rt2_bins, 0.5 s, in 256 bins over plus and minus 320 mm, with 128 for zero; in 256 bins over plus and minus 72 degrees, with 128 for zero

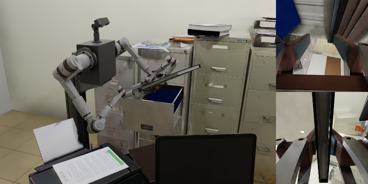R 491 -170 515, 80 -34 49, 45 -19 -87, 21. L 341 358 279, -54 16 -82, -2 -99 -17, 52. Camera 902 -1615 1007, -32 88 -34, 94 34 0

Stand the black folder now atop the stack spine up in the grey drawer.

0 136 133 119 128 137 138 255 128 128 128 128 128 128 81
